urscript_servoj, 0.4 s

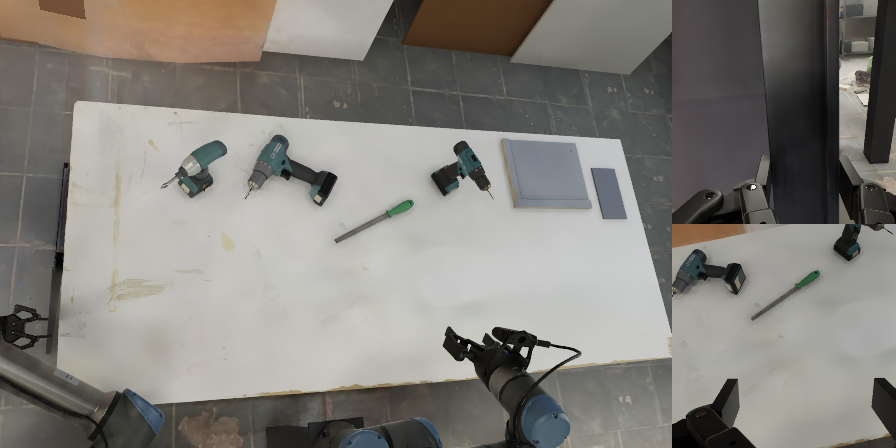R joints -86 -42 -103 -89 84 14, 246 -449 523, 59 -7 -80, -20 -98 -6, 88. L joints -31 -171 -75 -103 59 177, 419 482 -275, -1 -99 -16, -100 2 -5, 46. Camera 145 193 1604, 29 -31 -90, -9 -95 30
servoj([-1.5005, -0.7269, -1.7897, -1.5615, 1.4627, 0.2411]) # right
rq_move(0) # right
servoj([-0.5467, -2.9916, -1.3154, -1.7914, 1.0381, 3.0899]) # left
rq_move(122) # left

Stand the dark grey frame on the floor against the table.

servoj([-0.5515, -2.9969, -1.3094, -1.7877, 1.0345, 3.0825]) # left
rq_move(240) # left
